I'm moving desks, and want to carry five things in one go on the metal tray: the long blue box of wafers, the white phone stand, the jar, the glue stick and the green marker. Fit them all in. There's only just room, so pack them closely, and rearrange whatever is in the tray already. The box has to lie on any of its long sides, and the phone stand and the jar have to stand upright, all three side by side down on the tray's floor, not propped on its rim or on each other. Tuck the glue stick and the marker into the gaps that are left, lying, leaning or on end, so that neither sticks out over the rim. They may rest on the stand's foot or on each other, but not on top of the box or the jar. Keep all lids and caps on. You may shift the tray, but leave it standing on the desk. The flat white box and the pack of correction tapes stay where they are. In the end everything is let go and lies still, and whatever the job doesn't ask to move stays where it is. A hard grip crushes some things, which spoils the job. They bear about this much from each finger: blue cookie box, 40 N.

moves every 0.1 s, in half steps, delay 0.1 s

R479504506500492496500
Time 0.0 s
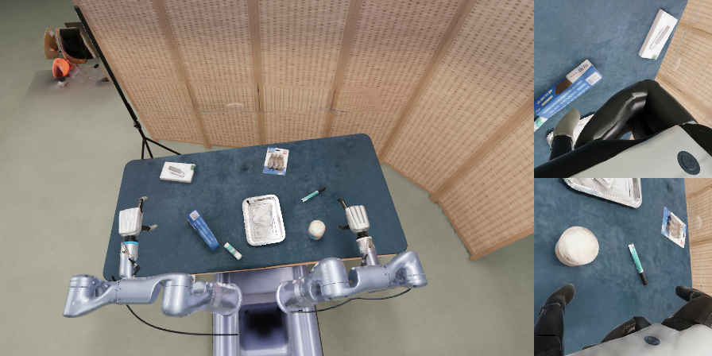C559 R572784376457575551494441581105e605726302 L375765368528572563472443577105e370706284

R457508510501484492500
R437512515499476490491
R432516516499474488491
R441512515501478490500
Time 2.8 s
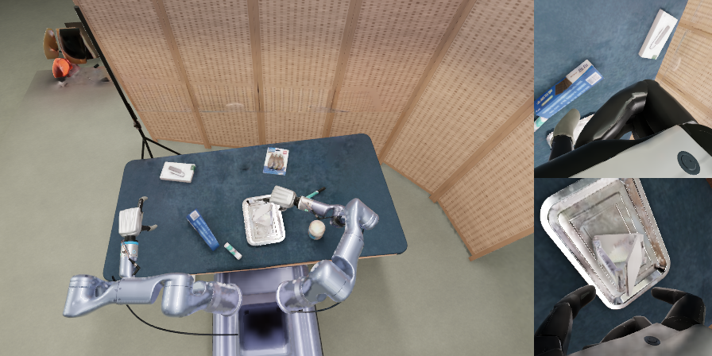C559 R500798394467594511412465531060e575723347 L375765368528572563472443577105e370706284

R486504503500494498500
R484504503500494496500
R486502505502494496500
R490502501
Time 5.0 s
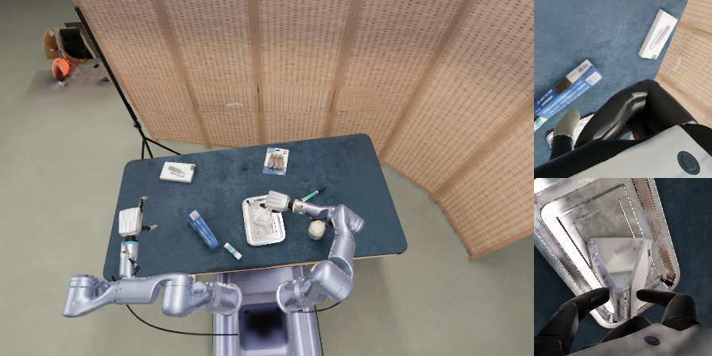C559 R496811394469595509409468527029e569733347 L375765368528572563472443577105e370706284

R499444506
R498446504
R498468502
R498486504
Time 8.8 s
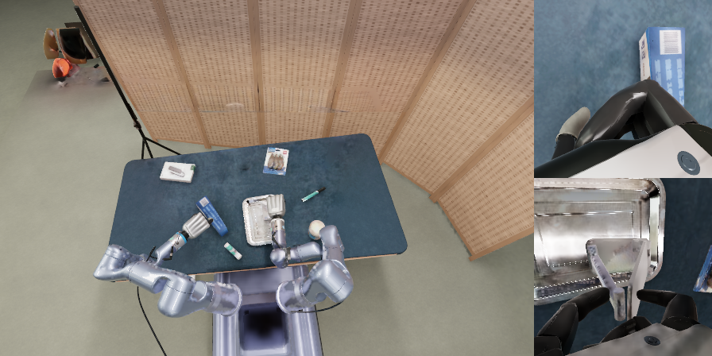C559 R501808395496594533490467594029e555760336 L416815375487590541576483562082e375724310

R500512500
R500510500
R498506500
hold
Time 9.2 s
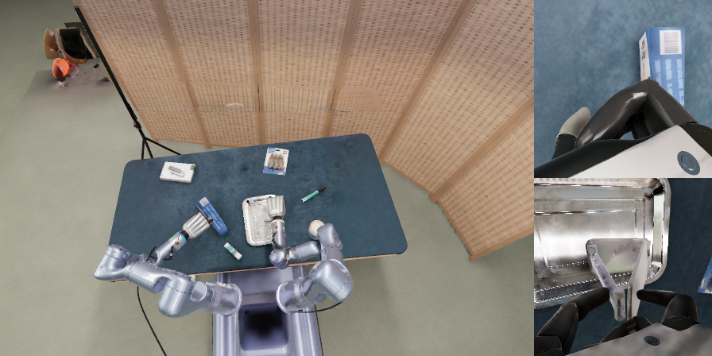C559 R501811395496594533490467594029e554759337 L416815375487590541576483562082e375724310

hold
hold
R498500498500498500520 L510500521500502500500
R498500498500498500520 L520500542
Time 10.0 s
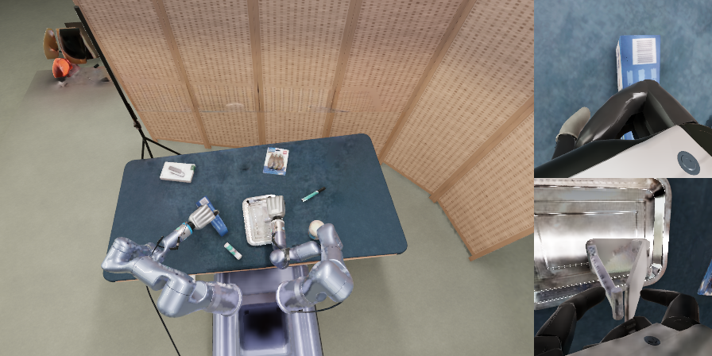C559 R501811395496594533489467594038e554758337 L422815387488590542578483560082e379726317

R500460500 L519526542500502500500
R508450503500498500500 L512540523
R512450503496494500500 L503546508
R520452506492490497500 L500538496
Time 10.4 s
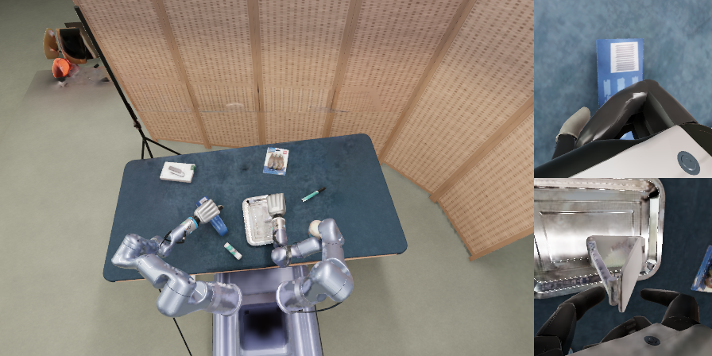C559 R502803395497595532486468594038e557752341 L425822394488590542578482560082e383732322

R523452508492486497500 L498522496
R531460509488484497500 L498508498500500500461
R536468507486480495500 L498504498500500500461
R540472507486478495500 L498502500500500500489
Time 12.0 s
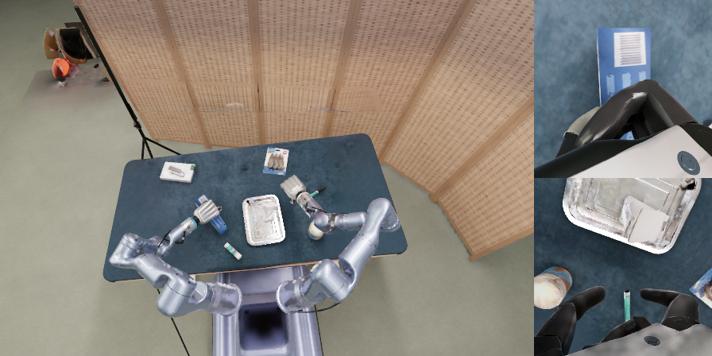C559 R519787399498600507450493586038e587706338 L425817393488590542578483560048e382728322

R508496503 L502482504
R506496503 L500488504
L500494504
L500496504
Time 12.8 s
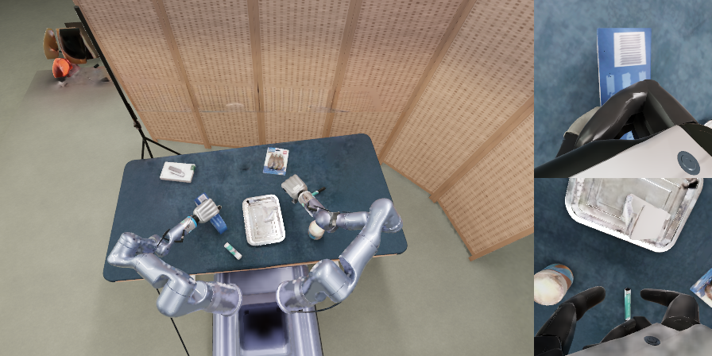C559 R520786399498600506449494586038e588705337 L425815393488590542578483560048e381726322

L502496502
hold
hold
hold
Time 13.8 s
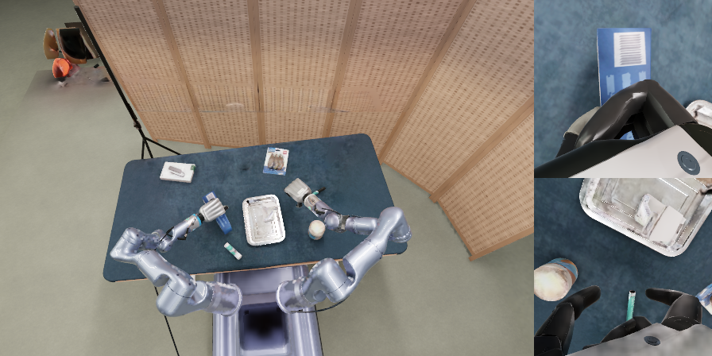C559 R527791394498600504438495578054e597711325 L437813393495590543587482547048e385725327

R547534466498478498515 L571494494502528500500
R547536464496478500514 L573494494502528500500
R549536466496480500509 L571494494500528500500
R547534466496482500515 L571492494500528500500
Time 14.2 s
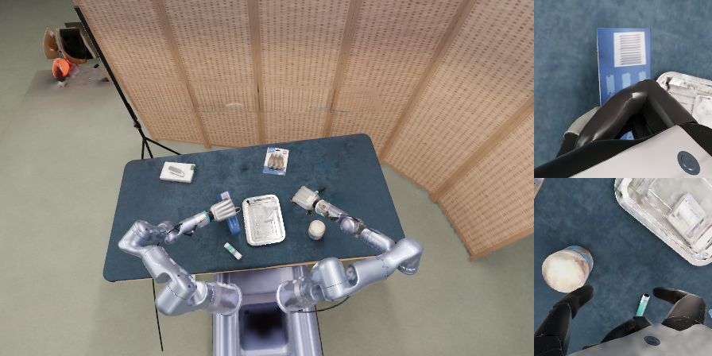C559 R536797387501600504425498566065e603728308 L451811392504590543594481529048e391725333

R541532463496480504515 L573494494500528500500
R539532465496480504509 L571494494500528500500
R541534461494480503515 L563496493502520500500
R546536460494476501514 L557496495502512500500
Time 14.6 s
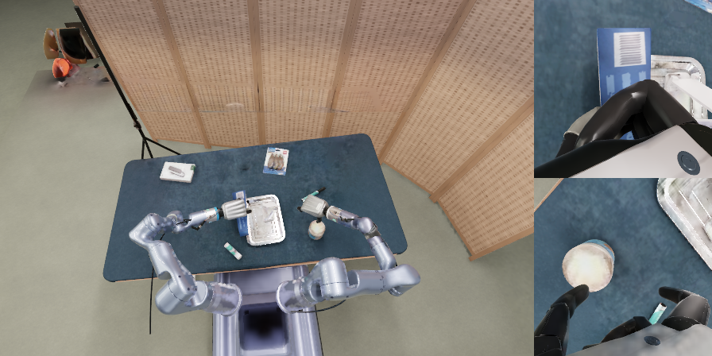C559 R545804380500600502415499553082e601742298 L465810392512590543597481513048e398724338

R539528467496482502508 L545498494500506500500
R528522476496486502508 L549496496
R524518478498486500508 L557498495
R515512485498492500506 L549522494
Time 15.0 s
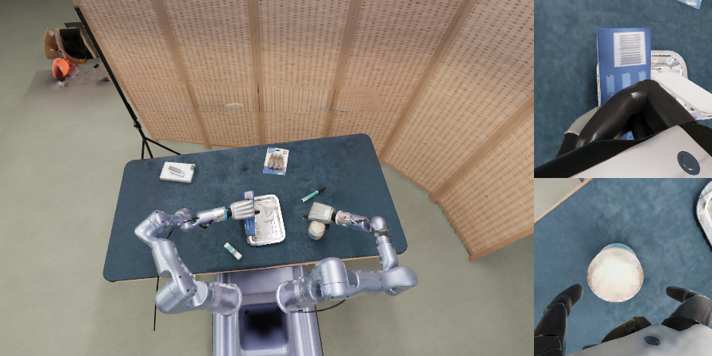C559 R552809375501600500409500542092e600744298 L475809391513589543598482510048e402725340

R503504494 L526544496
L508540497
L502534496
L500532498
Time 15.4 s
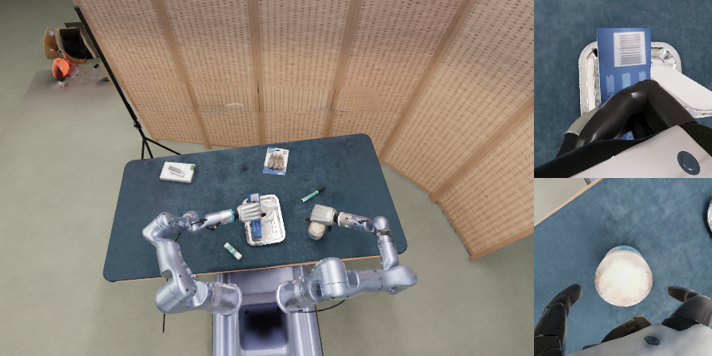C559 R552809374500600500409500542092e599744299 L479815391513589543598481510048e406731341

L498534496
L498526496
L498520496
L500518496
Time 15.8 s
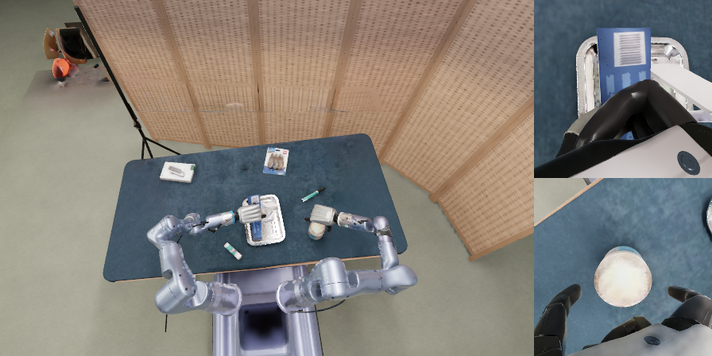C559 R552810374500600500409500542093e599744299 L479820391513590543598481510047e408736340

L502518496
L502518496
L502518496
L502514496
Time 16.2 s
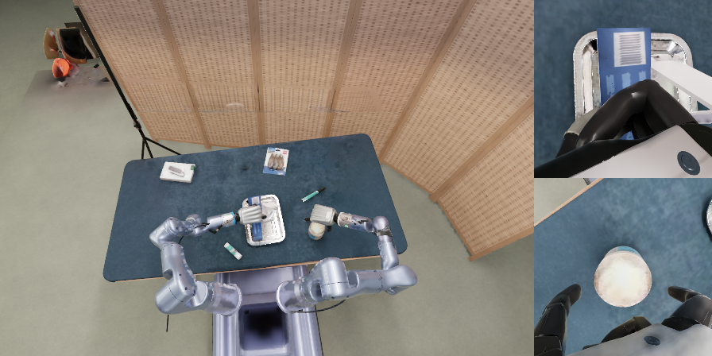C559 R552810374500600500409500542093e599744299 L479823391513590543598481510047e409738340

L500510496
L498506498
L496504498
L496504498
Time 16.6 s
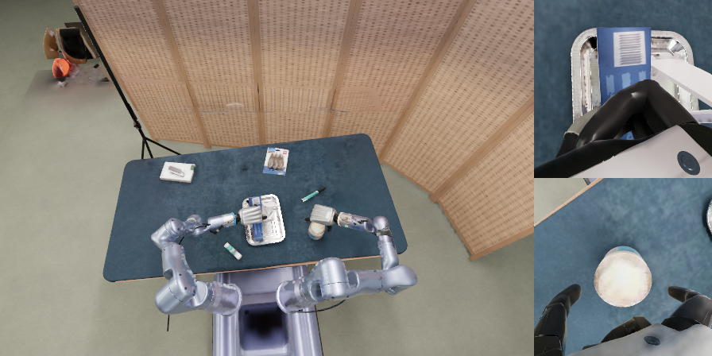C559 R552810374500600500409500542093e599745299 L480824391513590542598481510047e410739340

L498504496
L498504498
L498504498
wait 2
R500518500 L498502500500500500525
R500538500 L500502500500500500525
R500542498 L500500500500500500513
R498536496 L502498500500500500505
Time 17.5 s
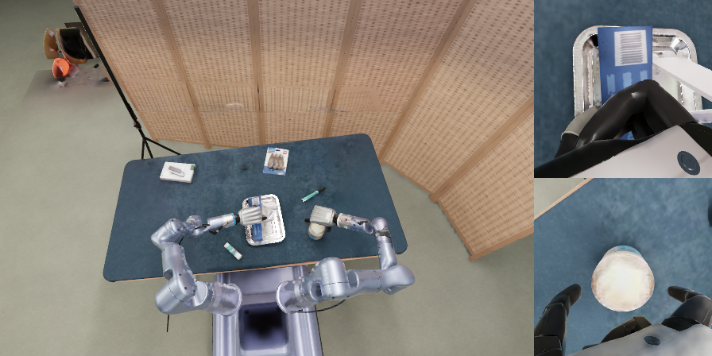C559 R553815375500600500409500542093e598747300 L479825390513590542598481510061e409739340

R498524498 L500474500
R498516496 L498452502
R500506498500500500465 L487438509492494497500
R500502498500500500465 L475438508484490495500
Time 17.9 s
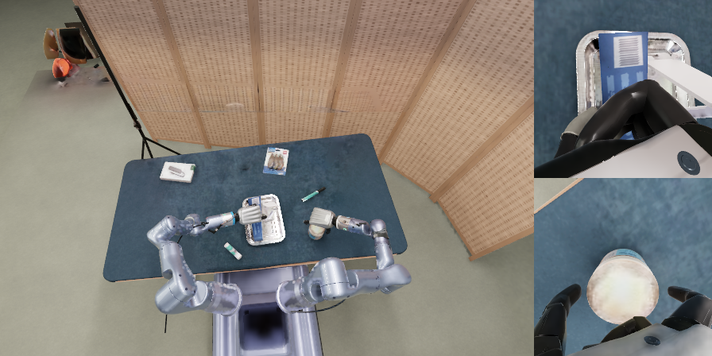C559 R552818374500600500409500542079e597749300 L478818390513591539598481512061e406732340

R500502498500500500485 L463446511480484494500
L457458508476480494500
L453464508476480494500
L453468510476482494500
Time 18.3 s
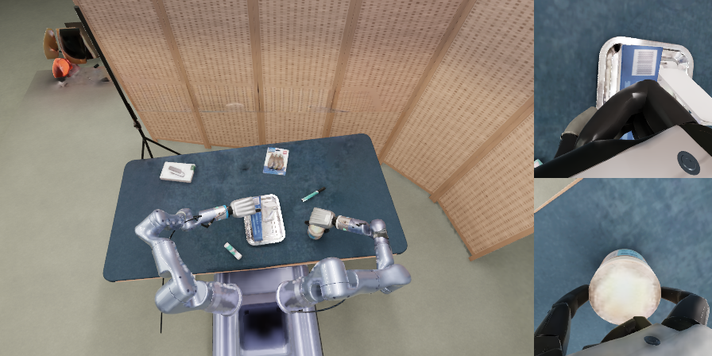C559 R552818374500600500409500542071e597749300 L471809391513595527595480525061e402722341

R500502498498500500506 L469480507486488497500
R500480498 L471478506488488497500
R500458498 L466474503478484494500
R502458504 L467480509486488497500
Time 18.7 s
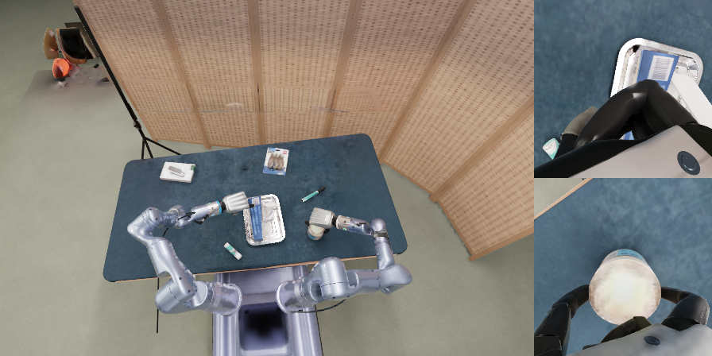C559 R552815374500600498409500542071e598747300 L463804392515598512589481541061e399716339

R504472504 L486490505496496500500
R502480502 L494494499496498498500
R500480502 L494492501
R502480504 L494494501498498500500
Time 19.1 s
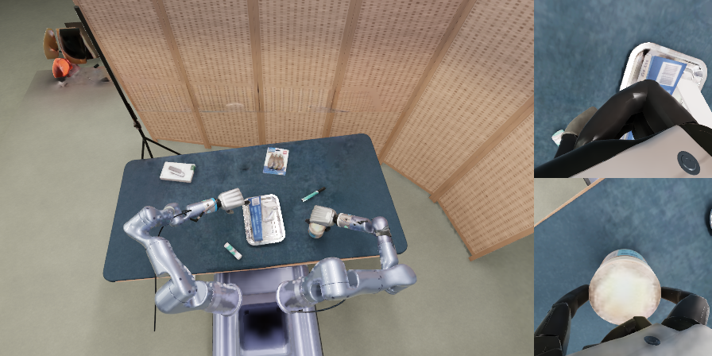C559 R552810374500600499409500541071e599744299 L460802392516598510588482543061e398713339

R502482504 L494494503496498500500
R502488504 L498496502
R500494502 L498496502
R500496502
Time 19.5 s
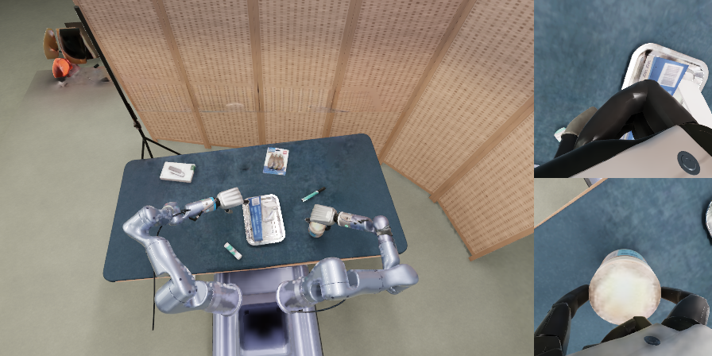C559 R552809374500600499409500541071e600743299 L459802393516598508588482545061e398712339

R500496502
R502496502
R502496502
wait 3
R474496504500508500500 L494512479494494497500
R447492506500516500500 L485524459486488497500
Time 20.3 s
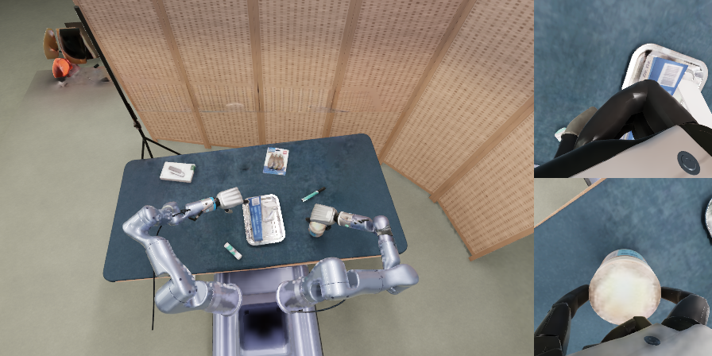C559 R551808375500600499410500545071e600743298 L459802391516598508587482545061e397712338

R430490502502520500500 L479534446480484494495
R427490504502520498500 L476532448480484494495
R427490506502520498500 L477534444478484494500
R453492504504510498500 L485522467486490497500
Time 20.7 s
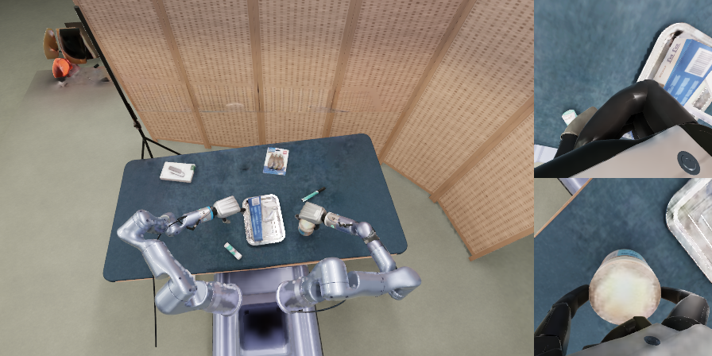C559 R537806375499600497419501559071e602739298 L456809380520598496582486556061e392714335

R453492504504510498500 L483522464486490497494
R441494505500520498500 L482528454482486496494
R425486506504518496500 L477536442478484496500
R461490507504512494500e469400628 L485522465486488497500
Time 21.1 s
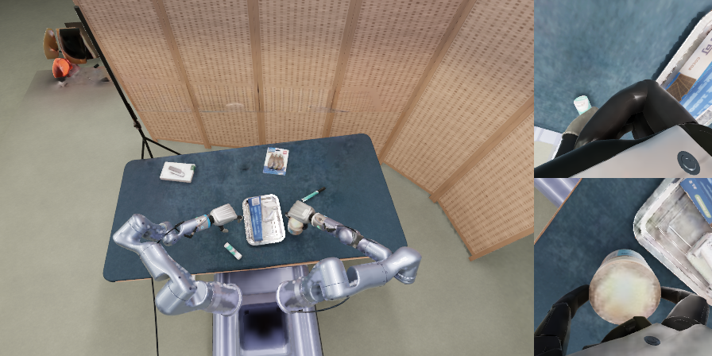C559 R524805376498600498425499566071e601727312 L452814371523596486576491564056e389716332

R465494507503518494500e451444606 L485524463486488497494
R447494508500520496500 L482530448482486494494
R428488500500518502500 L479536440480484494500
R432490500500510502500 L482530448482486494500
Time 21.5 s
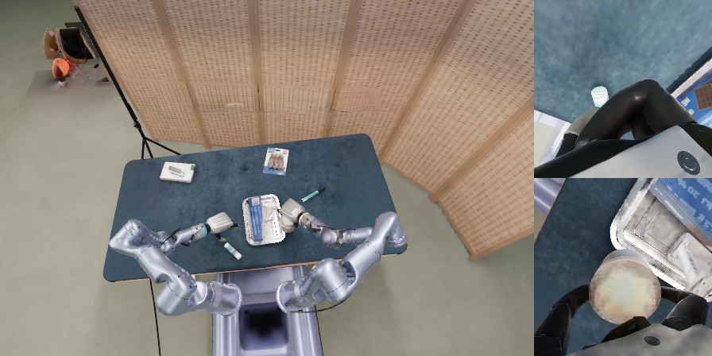C559 R515803378500600499435501576071e592718333 L448819362527594478570496571050e386719329

R434492500 L486526457482488494500
R434494502 L492514475490492497500
R434496502 L497506492
R456522502
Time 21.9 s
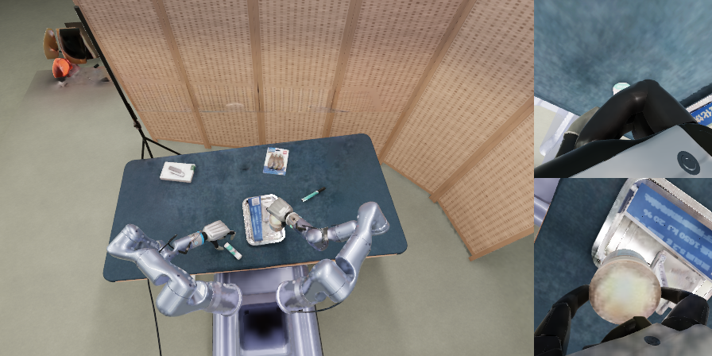C559 R503802378500600498436501577071e583722342 L447822356530592473566500575050e384721326

R480542502
R496542498
R498534498
R498530500e490520501
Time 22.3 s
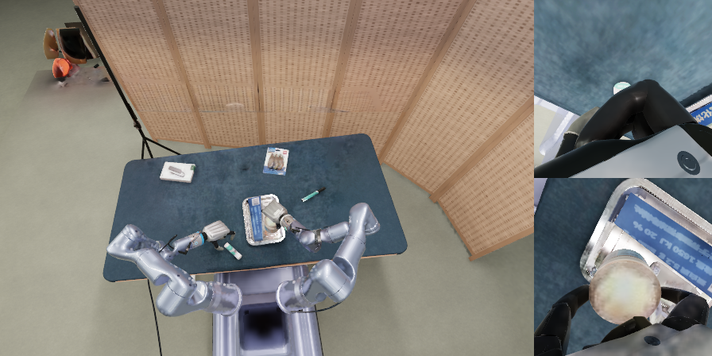C559 R500809378499600499436500577071e579728343 L447822356530591473566500575050e384721326

R500530500e490518501
R498524500
R498516500
R500516500
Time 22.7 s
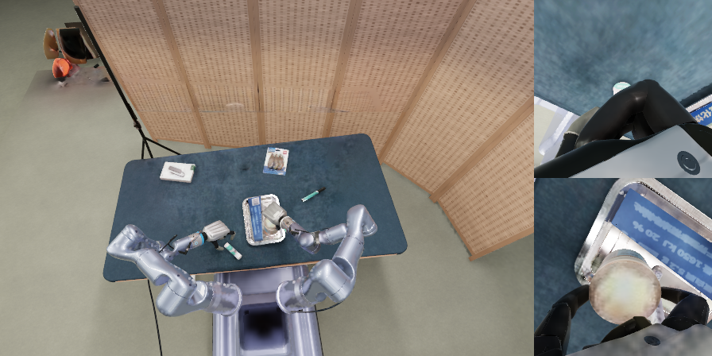C559 R500814378499600499436500577071e578731343 L447822356530591473566500575050e384721326

R502514502
R500516500
R502516500
R500512500
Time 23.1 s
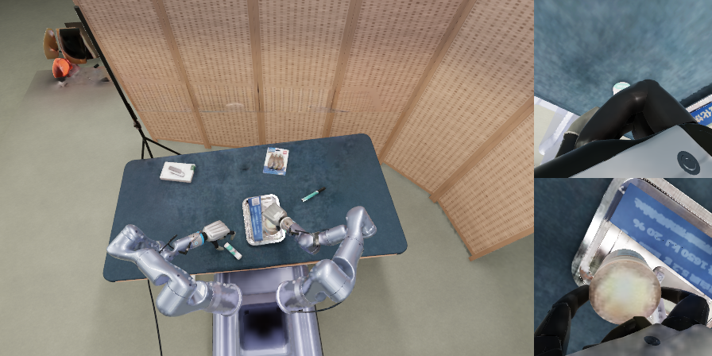C559 R500816379499600499436500577071e577733343 L447822356530591473566500575050e384721326

R500506500
hold
hold
hold
R500502500500500500524 L500520500
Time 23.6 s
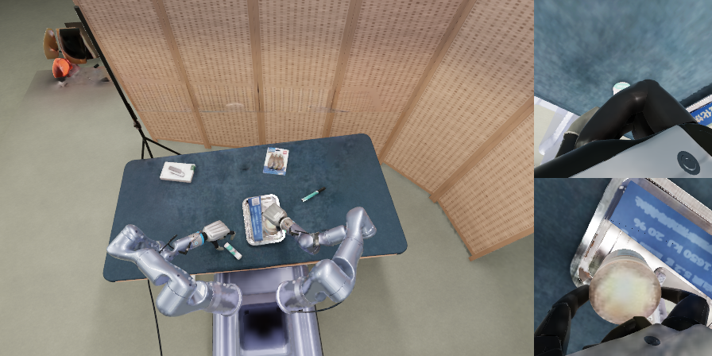C559 R500817379500600499436500577071e577734342 L447822356530591473566500575050e384723326

R500502500500500500524 L500540498
R500500500500500500512 L502542496498502498500
L500536496
R500478500 L500522498
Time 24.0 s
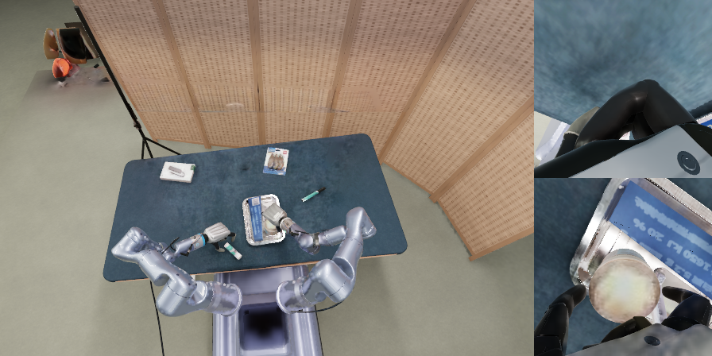C559 R500817379499600499436500577083e578733343 L447830357531591473566500575050e385728326

R500456500 L500514496
R501434506 L500506498500500500464
R507426509 L500502498500500500464
R509432511 L500500498500500500490
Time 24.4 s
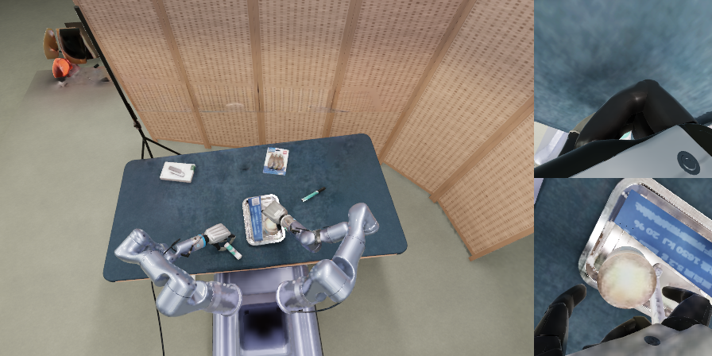C559 R501807379499600498436501577083e579725343 L447832357531591473566500575022e386730326

R522440520 L500500498500500500494
R536446527 L500500498500502500494
R540452529 L500500498500502500494
R547466532 L500500498500500500504
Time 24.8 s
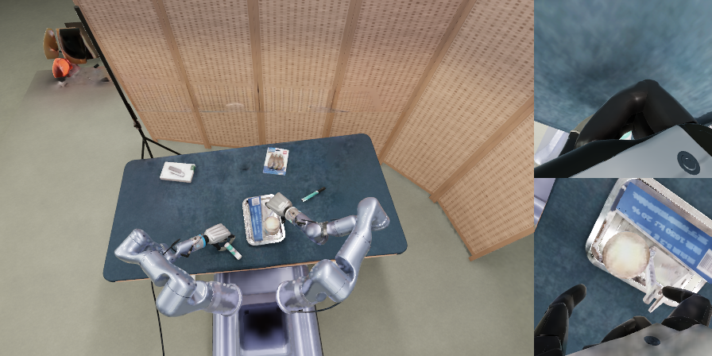C559 R507796383499600499436501577083e584713341 L447832356531591472566500575022e386730326

R555474537
R559478541
R551482536 L500486500
R544484530 L500476500
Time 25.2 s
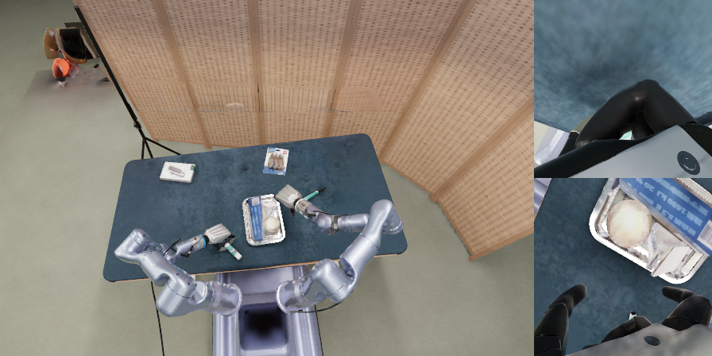C559 R517792390499600498436501577083e590706335 L447831356531591472566500575022e386729326

R538488527 L500474504
R530490523 L500478504
R525490516 L500482504
R515492511e503490494 L500490504
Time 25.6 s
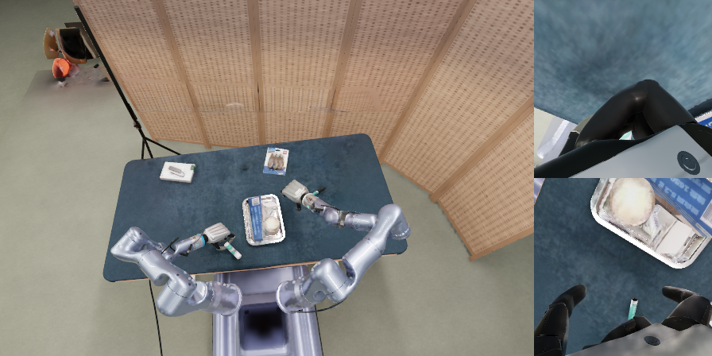C559 R523790394499600499436501577083e593704331 L447827356531591472566500575022e385726326

R511494509e500492498 L500488504
R511496509 L500484502
R513496511 L500482504
R513494511 L500484502
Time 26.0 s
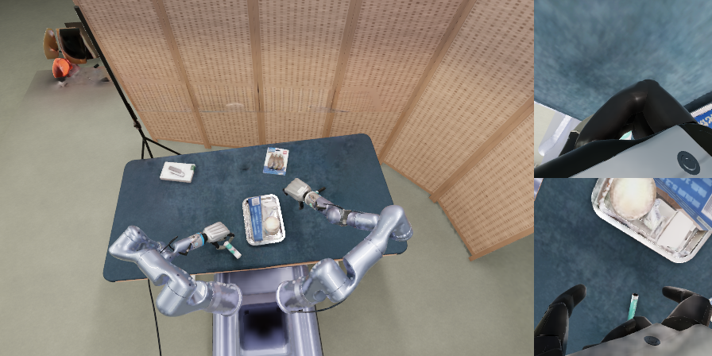C559 R525789395499600499436501577083e594703330 L447824356531591472566500575022e384723326

R513494511 L500484504
R513494509 L500484504
R507496507 L500490504
R502496504 L502496502
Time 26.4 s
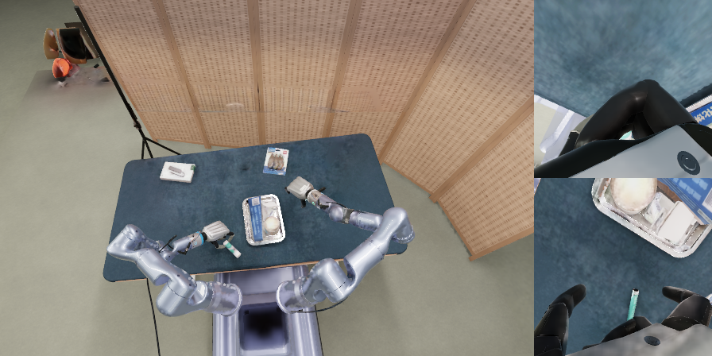C559 R527789397500600499436501577083e595704328 L447822356531591472566500575022e384721326

R500498502
hold
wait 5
R507518513504502494496 L508494499508504503500
R514538523509504489500 L516488497516508505500
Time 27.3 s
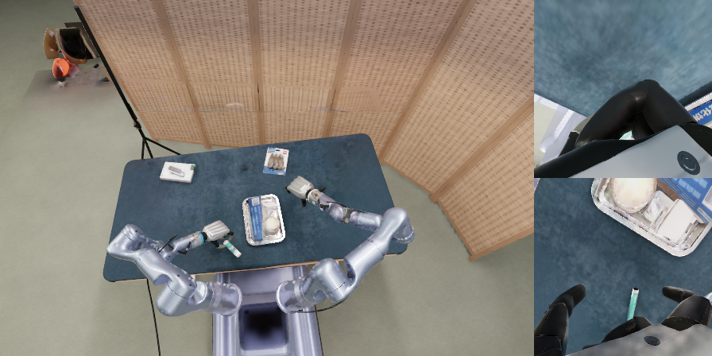C559 R528789398501600501436500577083e594705330 L447821356529592475567499574022e384721326

R520554530509506487485 L525482494520510506500
R519560532509506487486 L525482494520510506500
R519560532509506485495 L527482492520508506500
R520560530509506485489 L525482494520508506500
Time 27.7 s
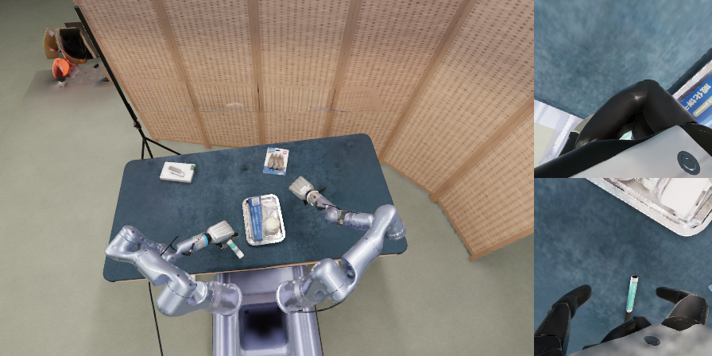C559 R533801405512599508439501580070e591713334 L452818355523597488574491567022e383721324

R519560534511508485487 L527482492520510506500
R519560532511506487500 L525482494520510506500
R517560532511506487489 L527482492520510504500
R521562532511506485488e466556519 L529482492520510506500
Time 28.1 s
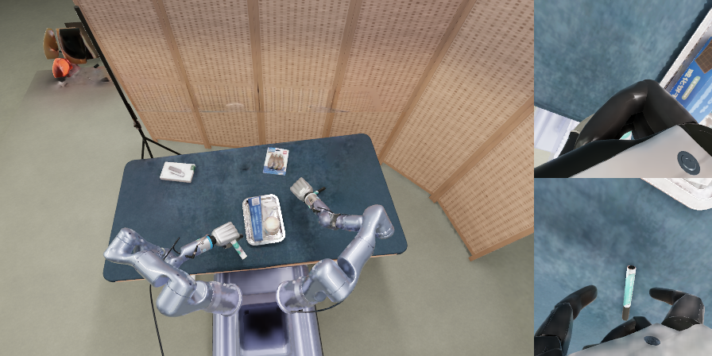C559 R537812412523596515443500582049e586723339 L457814355517599502580485559022e382722323

R520560530509506485500e464552517 L529482492520510506500
R514550525509504487495 L533478491524512506500
R512544523507504489495 L537476489528514506500
R507526513504502494500 L543472492530514507500
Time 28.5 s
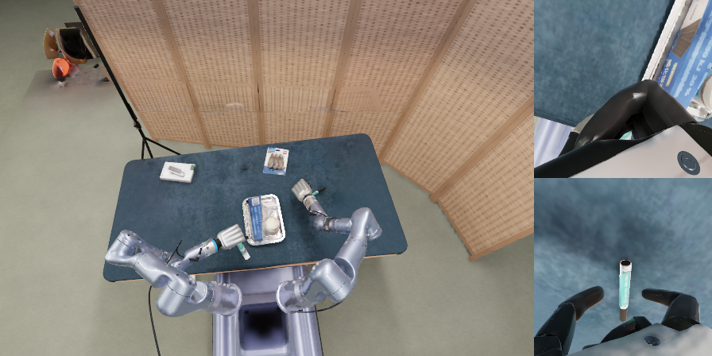C559 R540821417531593520446500584040e581732341 L463810354512598517585481549022e381724322

R500508502 L541472495531516509500
L538474497530516507500
L534476501529516509500
L530478503531516509500
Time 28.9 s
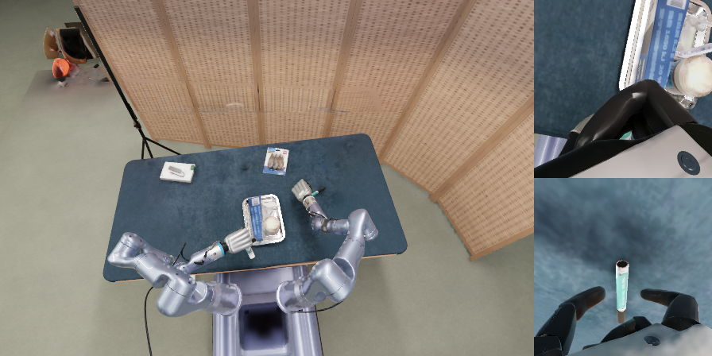C559 R541823418533592521446500584038e579735341 L471804354508591541592478531022e382728322

L528482502531516509500
L524484506531516509500
L521486508531516509500
L521484510533518509500
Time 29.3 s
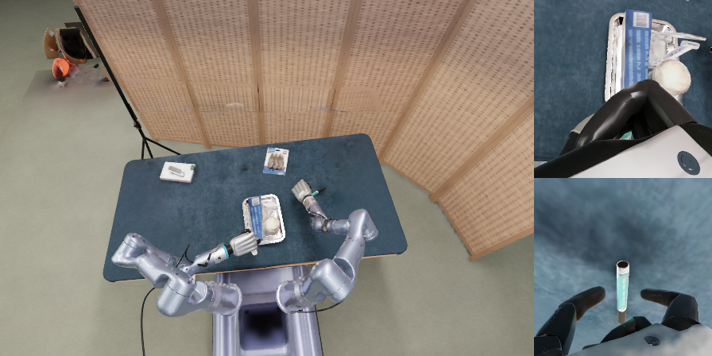C559 R541823418533592521446500584038e579735341 L475801355507581558596479517022e384731323

L523484510531518511500
L521484512533518511500
L521484512533518509500
L521484512533518511500
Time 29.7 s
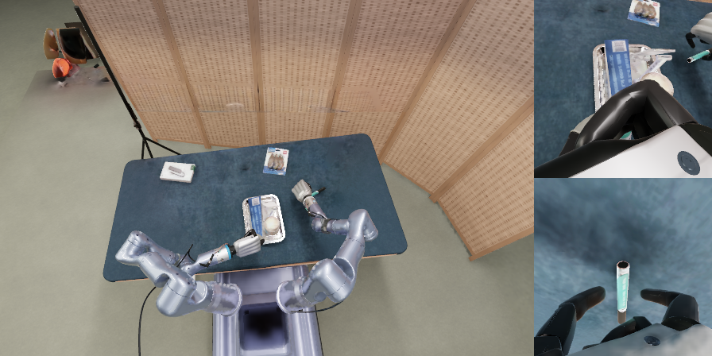C559 R541823418533592521447500585038e579735341 L479798357510565575599485500022e386732325

L523484512533518511500
L521486512531516509500
L519486512531516509500
L529478517518510506500
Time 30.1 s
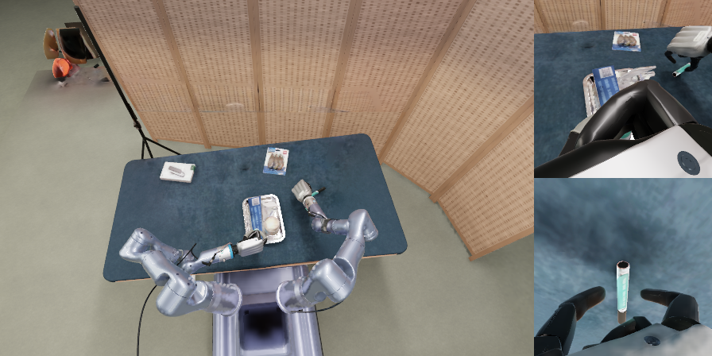C559 R541823418533592521447500585038e579735341 L483794360516547587599494485022e388732328

L538470523506504503500
L544480528
L542498530
L527532516
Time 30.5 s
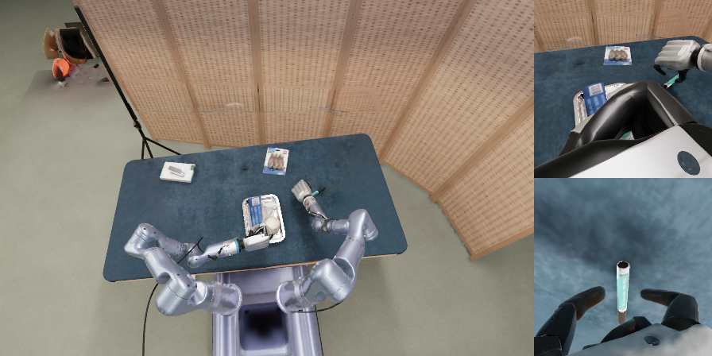C559 R541823418533592521447500585038e579735341 L491791366517542589598497482022e392732331

L510554505
L500542498
L500534498
L502536498
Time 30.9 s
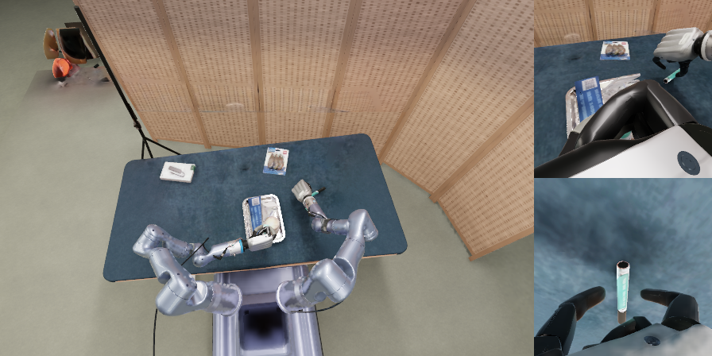C559 R541823418533592521447500585038e579735341 L493798367518542589598497482022e396738332

L500540496
L500528498
L498524498
L498522496
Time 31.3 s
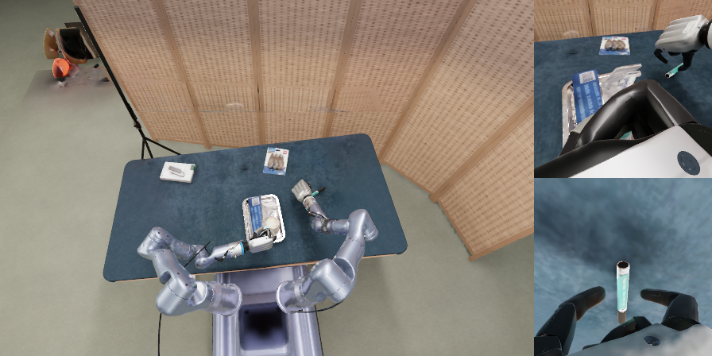C559 R541823418533592521447500585038e579735341 L493805367517542589598497482022e398742332

L500518496
L500516498
L500516498
L500516498
